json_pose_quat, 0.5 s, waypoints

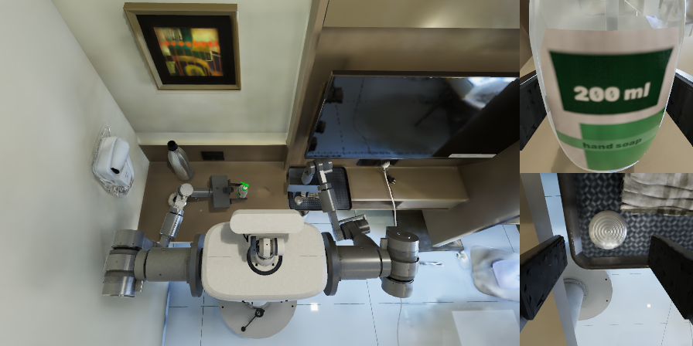R 450 -230 42, 0 -1 -100, -3 -100 1, 60. L 441 76 103, 17 -90 -40, -98 -12 -14, 66. Camera -139 33 1461, 45 -3 -89, -2 -100 2
{"right": {"position": [0.450, -0.230, 0.042], "rotation": [0.003, 1.000, -0.016, 0.002], "gripper": 0.060}, "left": {"position": [0.441, 0.076, 0.103], "rotation": [0.316, 0.599, -0.585, 0.446], "gripper": 0.066}}

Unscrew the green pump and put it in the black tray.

{"left": {"position": [0.458, 0.076, 0.106], "rotation": [0.304, 0.595, -0.614, 0.419], "gripper": 0.032}}
